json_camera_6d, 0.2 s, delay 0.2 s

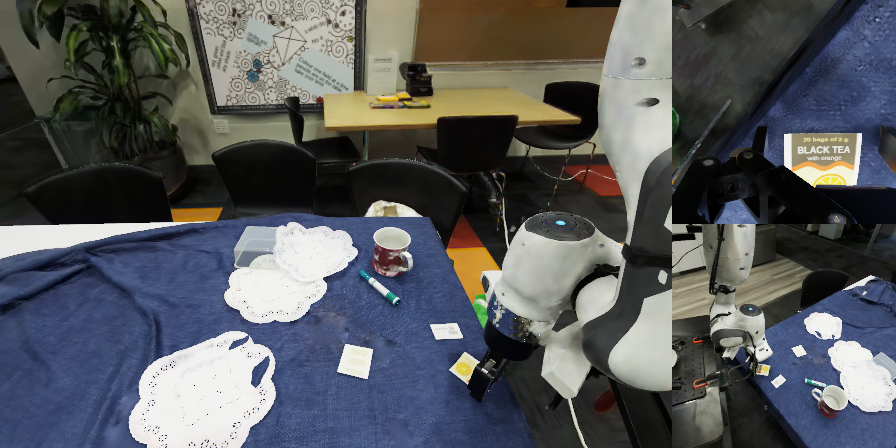R 277 286 590, 1 83 55, -75 37 -55, 82. Camera 579, -2 -83 -56
{"arm": {"position": [0.277, 0.286, 0.590], "rotation": [0.659, 0.410, -0.631, -0.752, 0.370, -0.546], "gripper": 0.082}}

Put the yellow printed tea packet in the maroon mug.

{"arm": {"position": [0.276, 0.293, 0.595], "rotation": [0.663, 0.410, -0.627, -0.749, 0.375, -0.547], "gripper": 0.082}}
